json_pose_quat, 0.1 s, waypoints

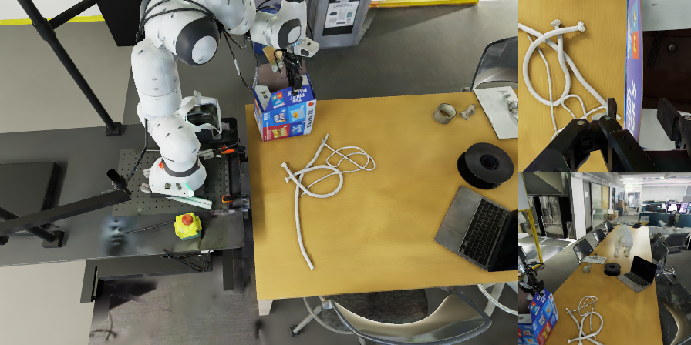R 428 281 299, 5 -26 -96, -20 94 -27, 45. Camera 259 -599 1319, 2 45 -89, 100 -4 -1
{"arm": {"position": [0.428, 0.281, 0.299], "rotation": [0.013, -0.102, 0.986, -0.135], "gripper": 0.045}}

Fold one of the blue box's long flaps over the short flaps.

{"arm": {"position": [0.419, 0.327, 0.292], "rotation": [0.009, -0.103, 0.991, -0.089], "gripper": 0.044}}
